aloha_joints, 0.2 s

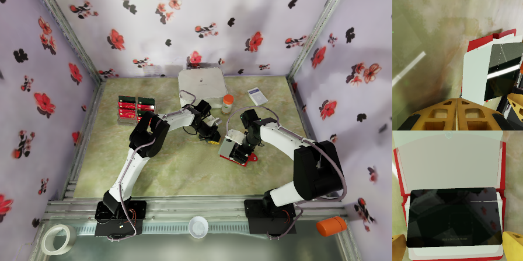R joints 16 87 49 -46 -6 -45, 248 -216 42, 7 13 -99, 88 -48 0, 84. L joints -41 140 103 -37 50 -21, 306 -115 14, -35 -70 -62, -27 -55 79, 0. Camera -113 -2 851, 50 -1 -86, -1 -100 0
[-0.710, 2.445, 1.794, -0.639, 0.879, -0.363, 0.00, 0.284, 1.518, 0.859, -0.800, -0.103, -0.786, 0.91]

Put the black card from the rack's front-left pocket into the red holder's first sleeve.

[-0.715, 2.452, 1.795, -0.657, 0.863, -0.363, 0.00, 0.220, 1.472, 0.763, -0.665, -0.244, -0.857, 0.84]
